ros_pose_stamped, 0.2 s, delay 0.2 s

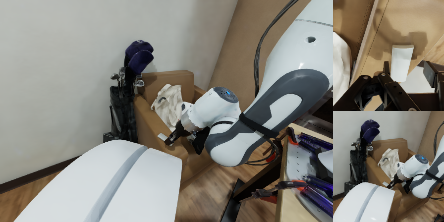R 547 303 41, 43 6 -90, -13 99 0, 54. Camera 333 600 472, 53 -61 -59, -70 -71 10
pose: {position: {x: 0.5470, y: 0.3027, z: 0.0406}, orientation: {x: -0.065, y: 0.973, z: 0.017, w: 0.223}}
gripper: {position: 0.0538}

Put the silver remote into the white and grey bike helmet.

pose: {position: {x: 0.5467, y: 0.2989, z: 0.0246}, orientation: {x: -0.062, y: 0.972, z: 0.016, w: 0.224}}
gripper: {position: 0.0543}
